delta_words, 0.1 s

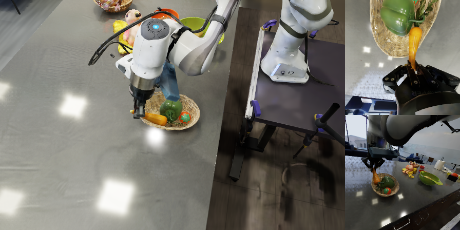R -113 710 500, -22 97 -3, 11 0 -99, 17. Camera 805, 1 82 57, 100 -1 0

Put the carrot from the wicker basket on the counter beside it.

R left 1 up 36 near 12 cw 5 tipright 1 close 17
